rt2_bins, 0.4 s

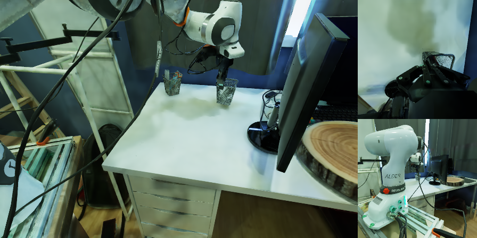R 719 373 132, 8 9 -99, 65 75 12, 5. Camera 321 -317 483, 21 79 -57, 96 -27 -1

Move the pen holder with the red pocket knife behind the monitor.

0 124 121 129 128 128 128 255
